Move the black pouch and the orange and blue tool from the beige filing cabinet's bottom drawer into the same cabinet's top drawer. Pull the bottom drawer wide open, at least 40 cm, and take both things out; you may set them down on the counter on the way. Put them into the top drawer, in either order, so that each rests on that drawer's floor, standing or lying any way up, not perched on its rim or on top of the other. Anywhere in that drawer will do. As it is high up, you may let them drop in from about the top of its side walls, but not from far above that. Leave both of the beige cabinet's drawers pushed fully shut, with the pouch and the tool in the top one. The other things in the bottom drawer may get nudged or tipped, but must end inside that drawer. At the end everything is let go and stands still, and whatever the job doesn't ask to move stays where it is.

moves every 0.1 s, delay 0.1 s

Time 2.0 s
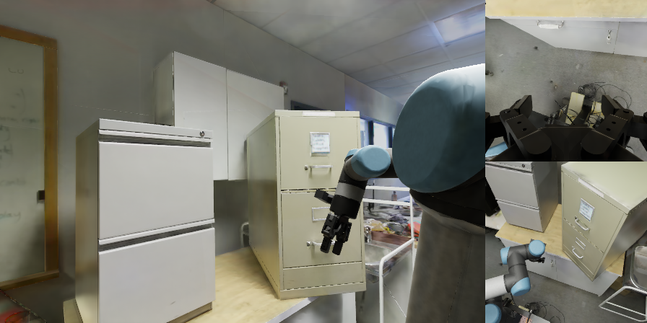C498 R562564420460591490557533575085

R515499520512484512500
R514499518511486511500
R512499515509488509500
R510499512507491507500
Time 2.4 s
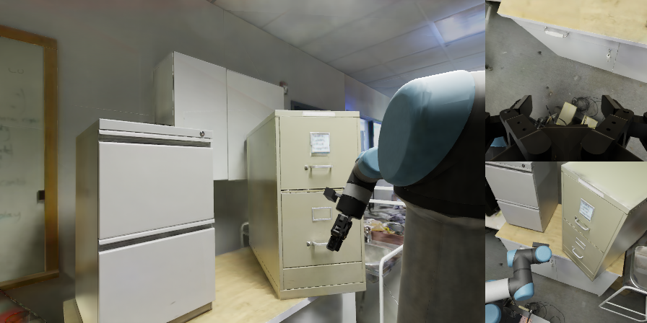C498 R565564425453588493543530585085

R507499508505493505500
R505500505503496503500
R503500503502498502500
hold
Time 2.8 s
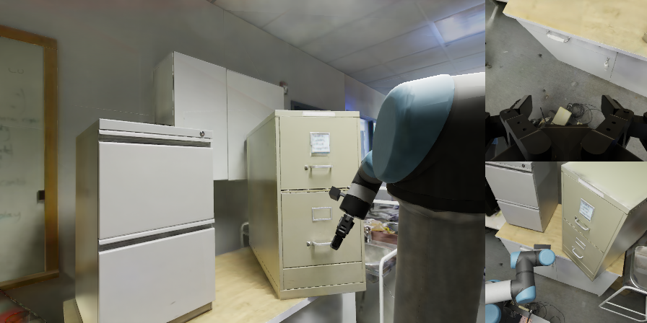C498 R567564427450586494537528589085

hold
hold
hold
hold
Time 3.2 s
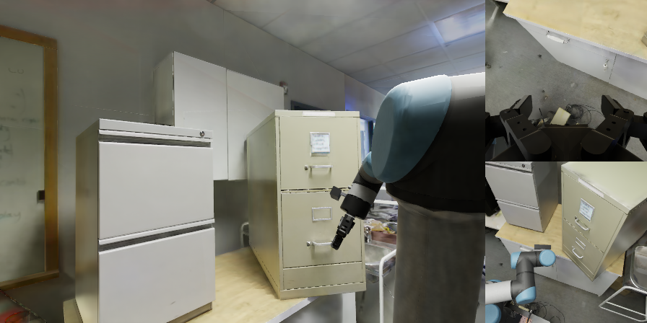C498 R567564427449586494537528589085

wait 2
R500501504501499501500
R504503517506496502500
R510504536514492503500
R517506559523488504500
R526507580533483505500
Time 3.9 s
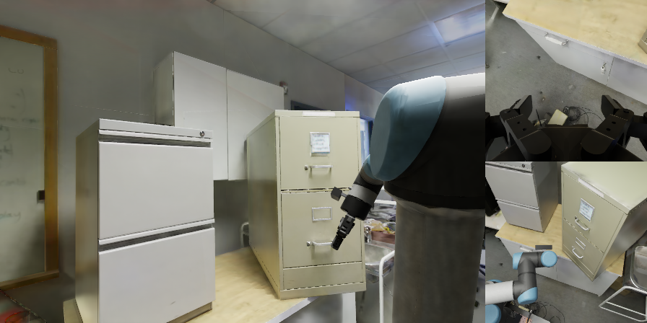C498 R568565432447585498533523592085

R534508596541479504500
R541508605547476502500
R547508608550474500500
R550507605552474497500
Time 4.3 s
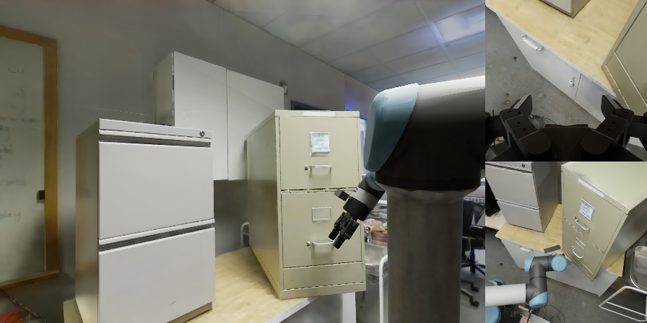C498 R576567455443580516516491598085

R551506597550475495500
R548506584546478494500
R542504568540482493500
R532503550530487494500
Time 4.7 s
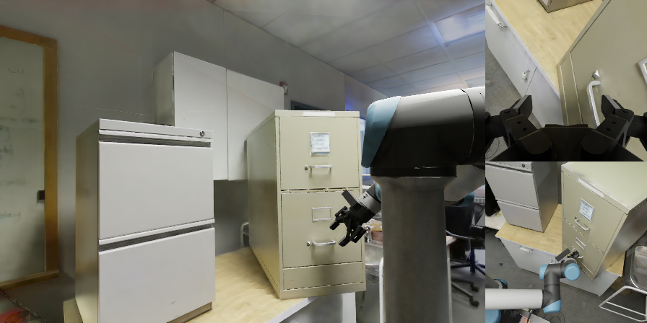C498 R588569478440572536496453588085

R521501532520491495500
R513500519512495497500
R507499510506497498500
R504498505503499499500
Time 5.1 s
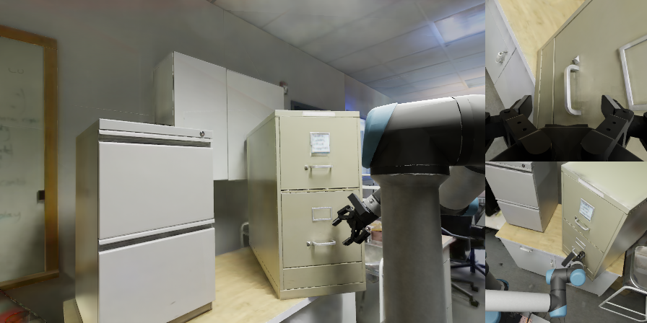C498 R593570485440568543488440579085

R502498503
R501498502
R501498502
hold
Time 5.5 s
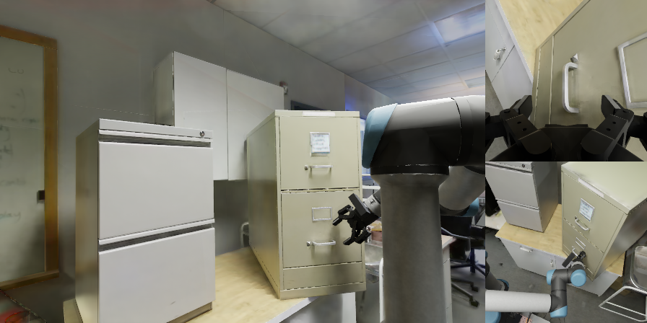C498 R593570486440567543487439578085

hold
hold
hold
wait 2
R495505501500500500460
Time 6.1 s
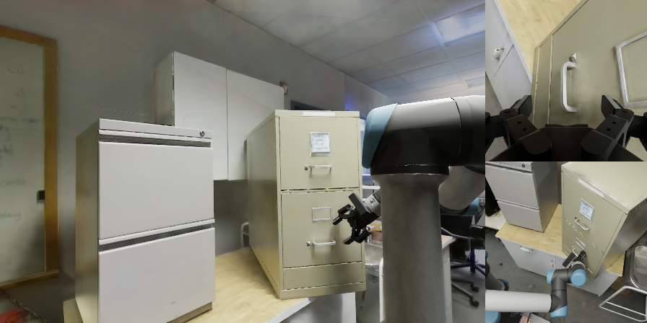C498 R593569486440567543487438578085

R490509502500500500460
R486513503500500500460
R486513502
R485514502500500500460
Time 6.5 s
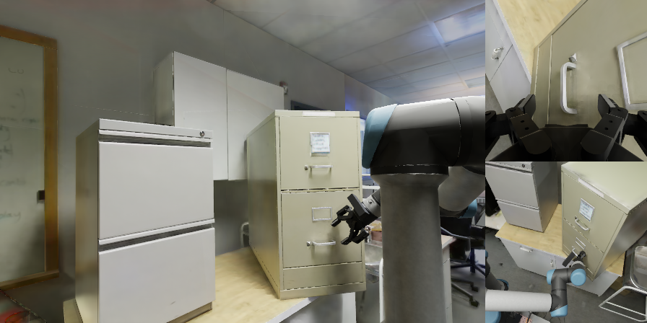C498 R591571487440567544488438578063

R486514502500500500465
R486514502500500500479
R486514502499500500483
R487512502499500500488
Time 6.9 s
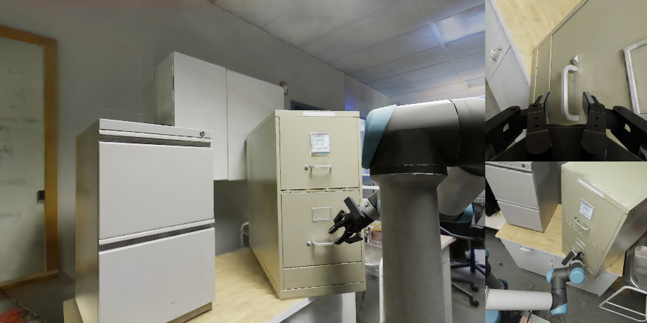C498 R589573488440567544488438577032

R488512502
R489511503
R490511503
R491510503
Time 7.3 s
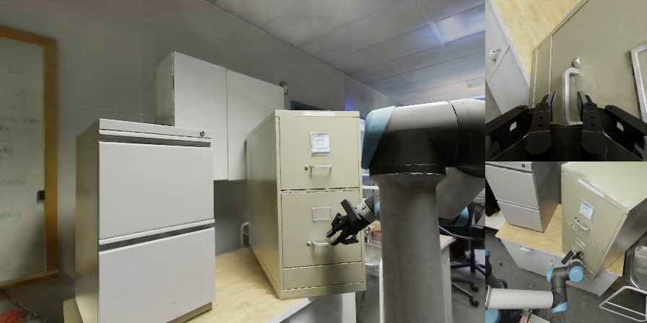C498 R586576489440567544488438578028

R492510503
R492509502
R493508502
R493508502
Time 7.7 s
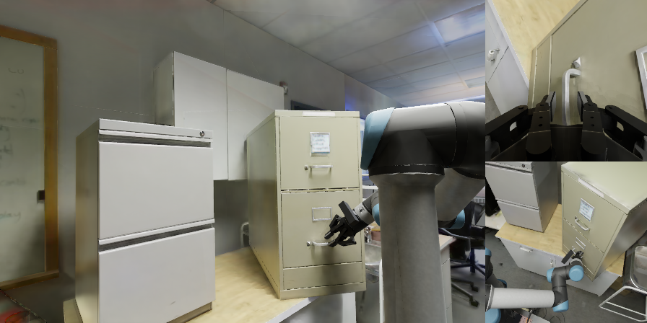C498 R585577490440567544488438578028

R493507501
R494506501
R495506500
R495506500
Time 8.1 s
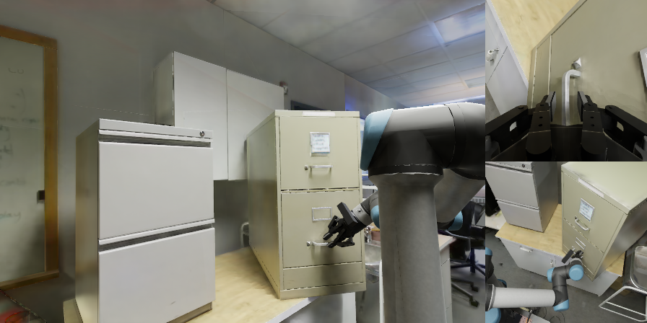C498 R584578490440567544488438578028

R495506500
R495506500
R495505500
R495505500
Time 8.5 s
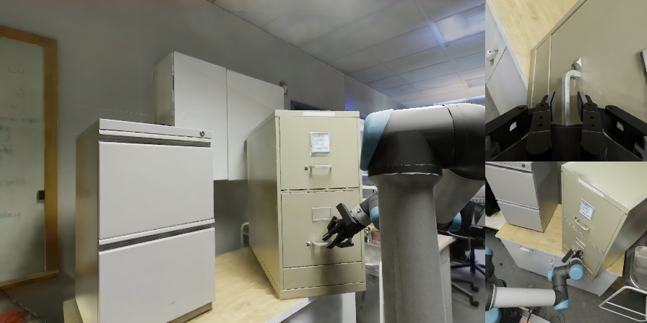C498 R583579491440567544488438578028

R495505500
R496505500
R496505500
R496505500
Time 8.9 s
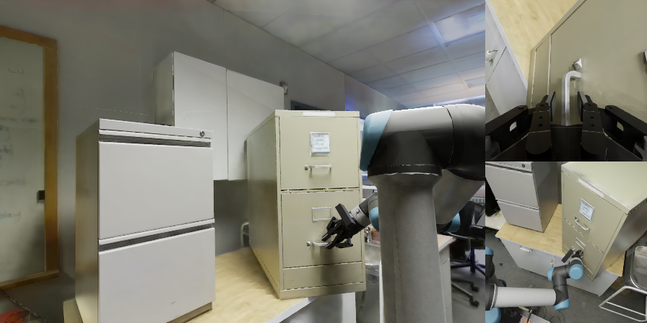C498 R583580491440567544488438578028

R495506500
R495506500
R496505500
R496504499
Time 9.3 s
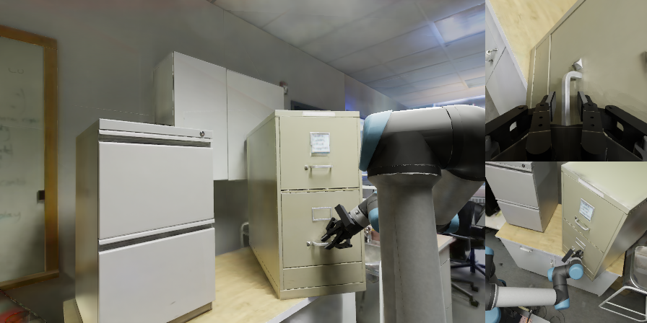C498 R582580491440567544488438578028

R497503499500499500472
R497503499500499500472
R498503499500499500472
R498502499
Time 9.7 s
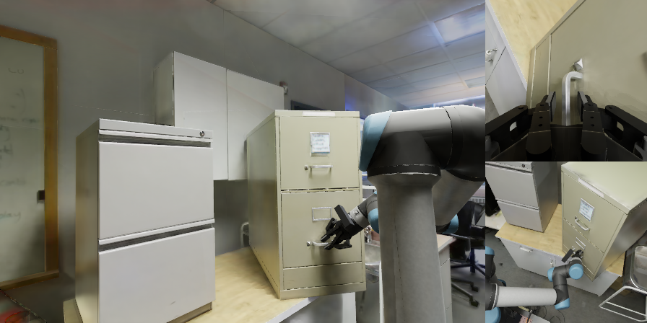C498 R582581492440567544488438578020

R498502499500500500480
R500499496500500500488
R500499497500500500488
R500499497499500500488
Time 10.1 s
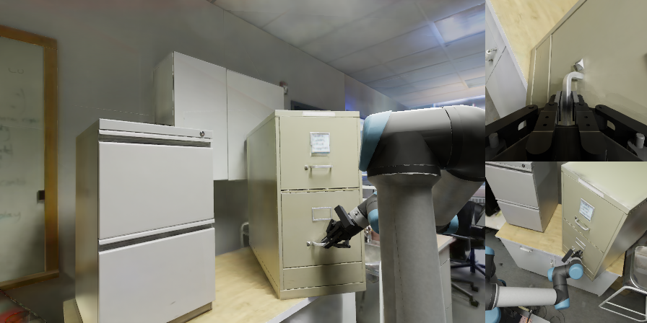C498 R582581491440567544487438578012

R500499497
R500499497
R500499498
R500499498
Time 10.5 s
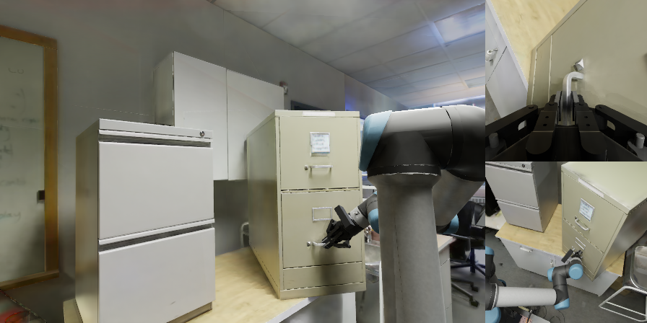C498 R582581491440567544487438578012

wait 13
R501499492
R502499487
R503499481
R503499477
R504499475
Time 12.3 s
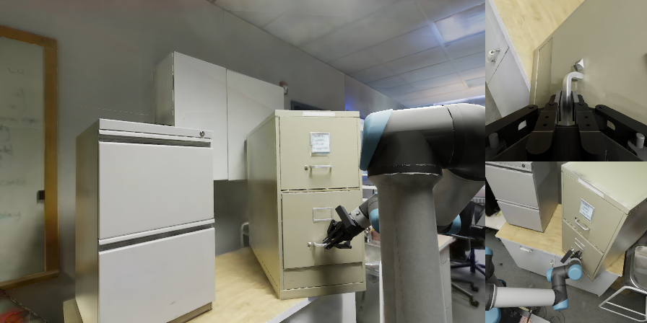C498 R582581488440567543487439578012

R504499474
R503499477
R503499476
R503499476
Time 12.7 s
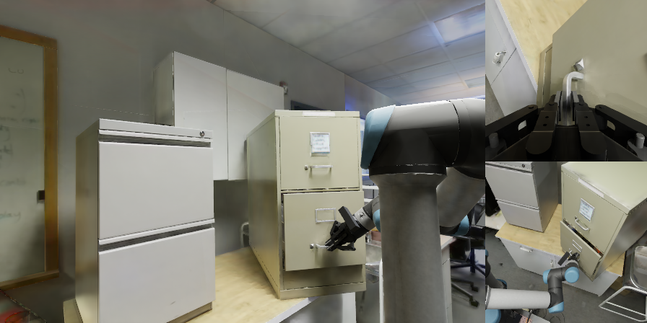C498 R583581483440568543487439578012

R504499475
R504499474
R504499474
R504499474
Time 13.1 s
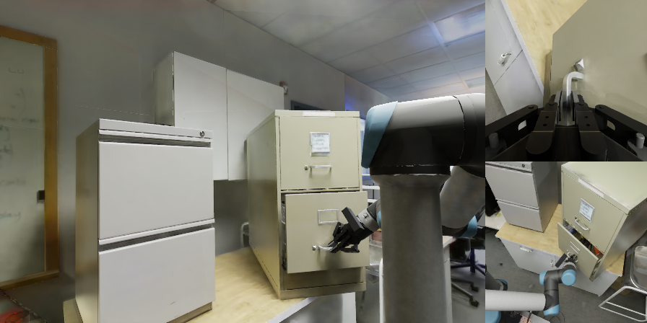C498 R584581477440568543487439578012

R504499477
R504499477
R504499476
R504499475
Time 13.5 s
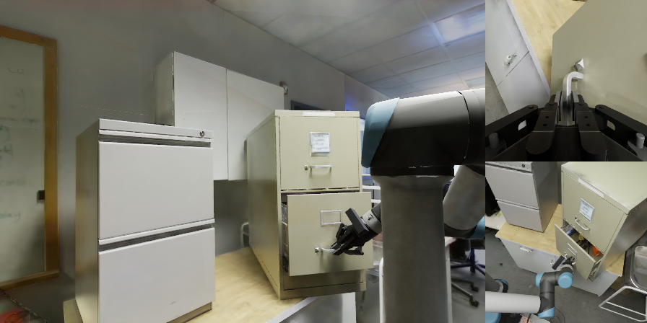C498 R585581472440568543487439578012

R504499475
R504499474
R504499474
R504499477
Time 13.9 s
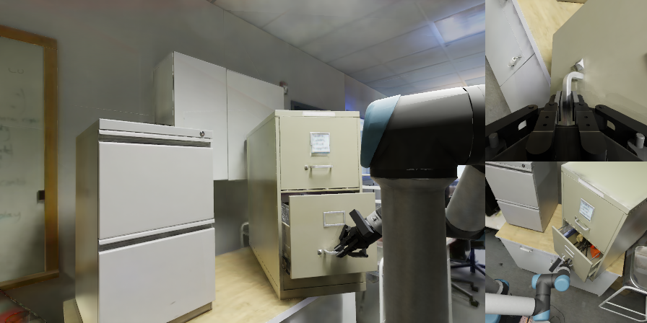C498 R586581466440568543487439578012

R504499477
R504499477
R504499476
R504499475
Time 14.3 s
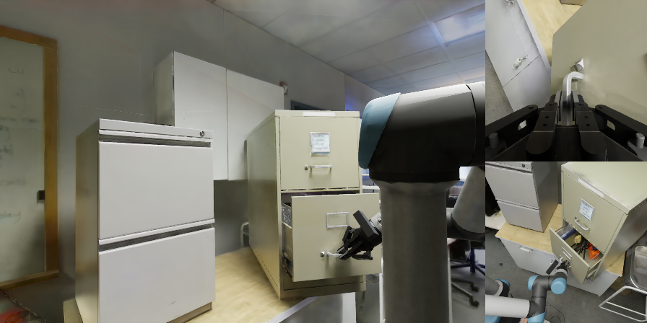C498 R586581461440568543487439578012

R504499474
R505499474
R504499477
R504499477
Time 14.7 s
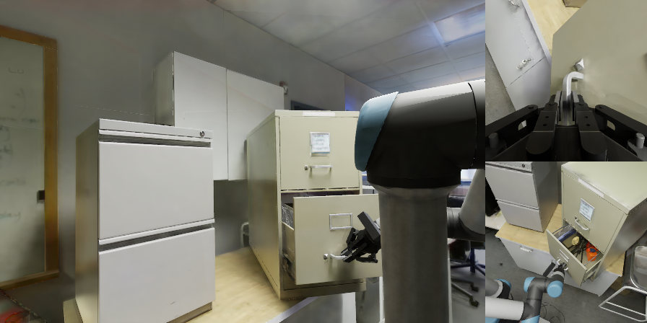C498 R587581455440568543487439578012

R504499477
R504499476
R505499475
R505499475
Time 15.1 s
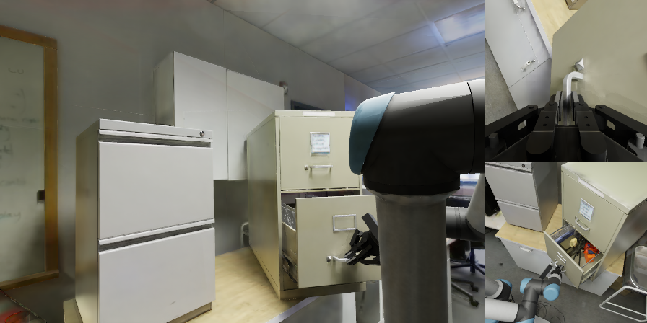C498 R588581450440567543487439578012

R505499474
R504499477
R504499477
R504499477
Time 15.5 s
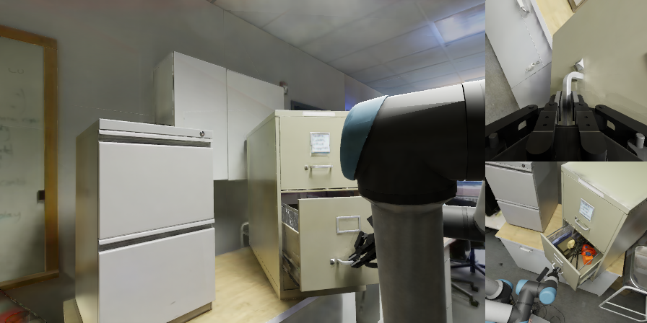C498 R589581444440567543487439578012

R505499476
R505499476
R505499475
R505499475
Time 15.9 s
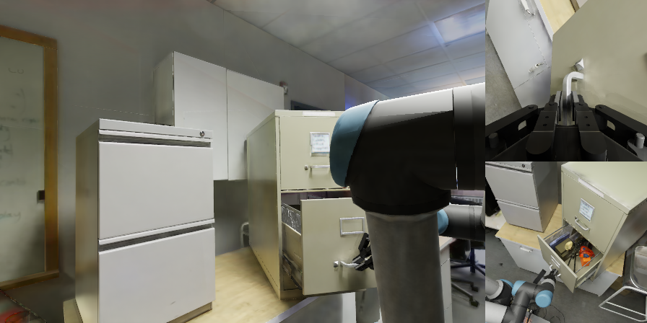C498 R590581439440567543487439578012

R505499478
R505499478
R505499477
R505499476
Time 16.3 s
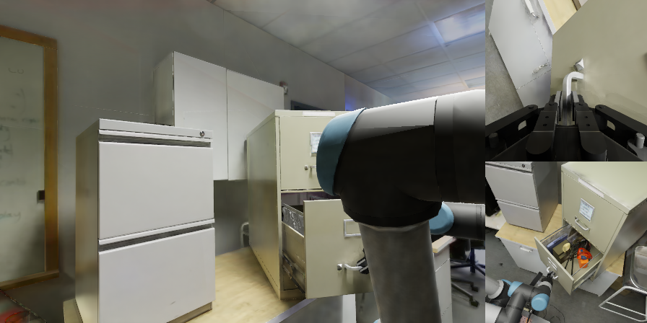C498 R591581433440567543487439578012

R505499475
R505499475
R505499475
R505499478
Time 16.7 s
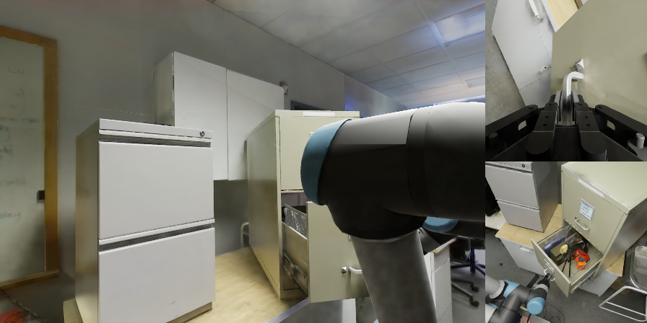C498 R591581427440567543487439578012

R505499478
R505499478
R505499477
R505499476
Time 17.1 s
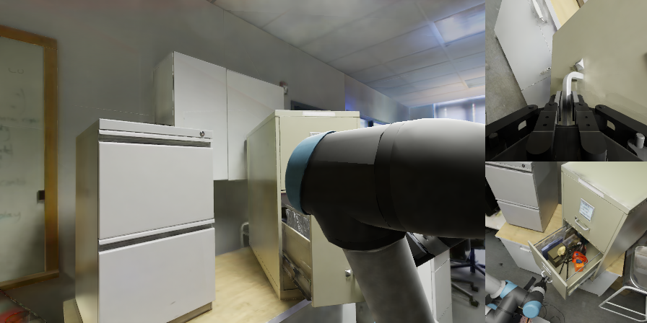C498 R592581422440567543487439578012

R506499475
R506499475
R505499478
R505499479
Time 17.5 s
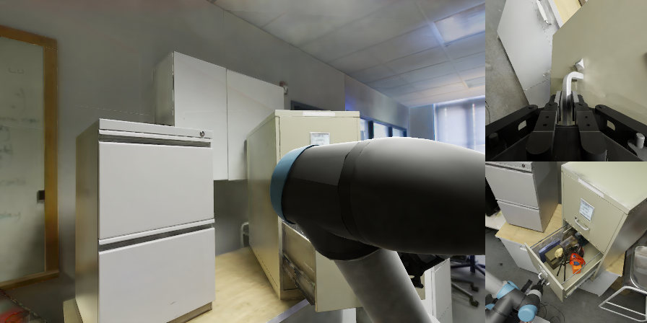C498 R593581416440567543487439578012

R505499481
R505499481
R505499482
R505499483
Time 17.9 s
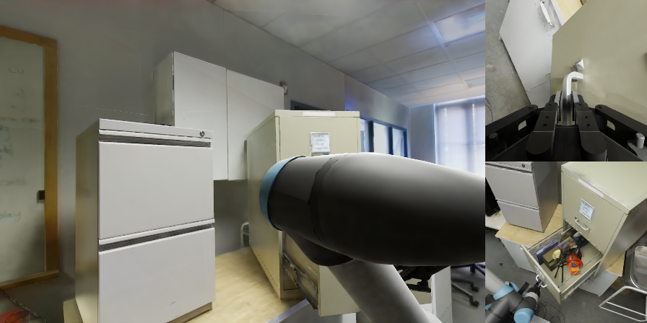C498 R594581412440567543487439578012

R505499485
R504499486
R504499488
R504499489
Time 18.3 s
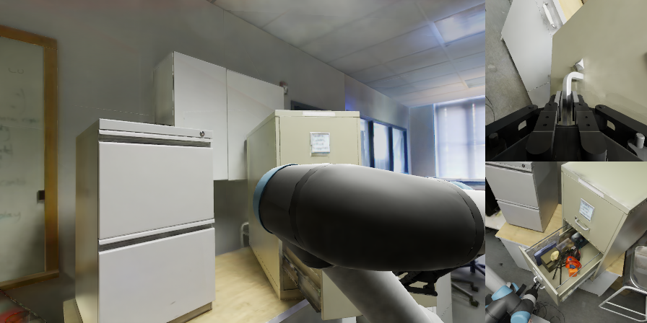C498 R594581408439567543488439578012

R504499490
R504499491
R504499492
R504499492
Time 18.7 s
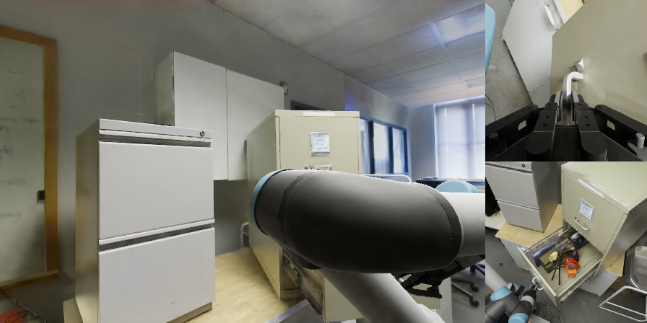C498 R595581406439567543488439578012

R504499493
R503499494
R503499494
R503499495
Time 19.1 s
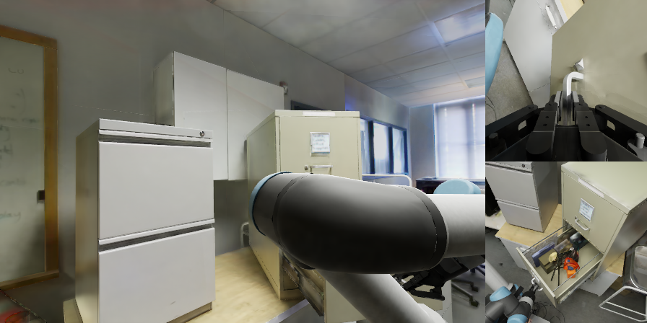C498 R595581404439567543488438578012

R503499495
R503499495
R503499495
R503499495
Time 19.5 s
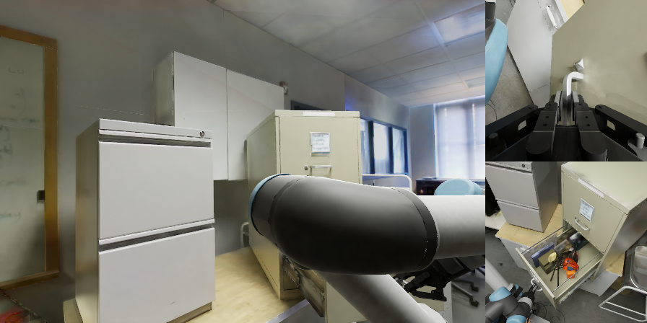C498 R595581403439567543488438578012

R503499495
R503499495
R503499495
R503498495
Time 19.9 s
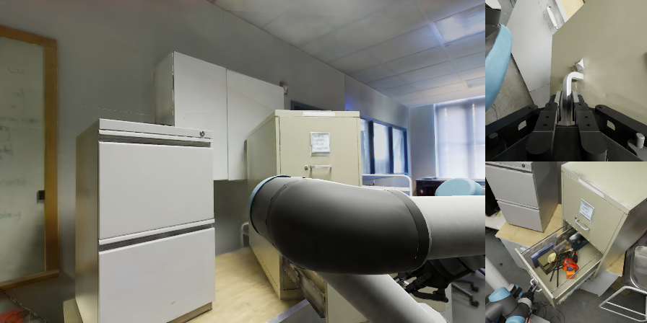C498 R595581402439567543488438578012

R503498495
R503499496
R503499497
R503499498
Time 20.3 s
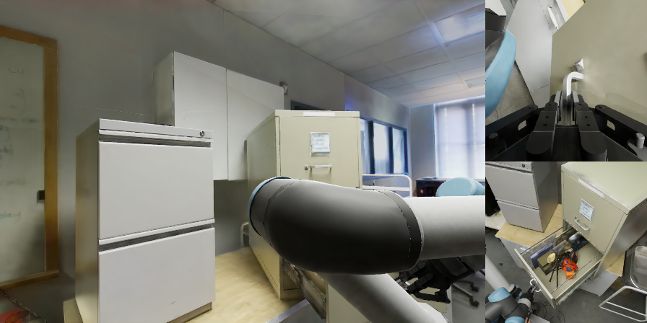C498 R595581402439567543488438578012

R503499498
R503499499
R503499499
R503499499
R503499499
R503498499
R503498499
R503499499
R503499500
R503499500
R503499500500500499518
